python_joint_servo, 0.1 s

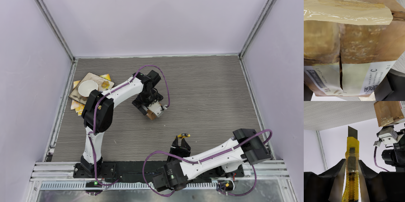R joints 106 89 62 -84 47 -48, 89 -95 182, 76 -4 -64, 20 96 18, 24. L joints -38 119 95 -62 3 97, 348 62 72, 3 -11 -99, -69 71 -10, 81. Camera -171 -2 956, 51 3 -86, 0 -100 -3
right.servo_j([1.842, 1.554, 1.085, -1.473, 0.814, -0.845])
right.gripper.move(0.024)
left.servo_j([-0.662, 2.070, 1.665, -1.075, 0.059, 1.700])
left.gripper.move(0.081)

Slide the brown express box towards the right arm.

right.servo_j([1.842, 1.554, 1.085, -1.471, 0.814, -0.845])
right.gripper.move(0.000)
left.servo_j([-0.740, 2.040, 1.637, -1.063, 0.021, 1.453])
left.gripper.move(0.069)
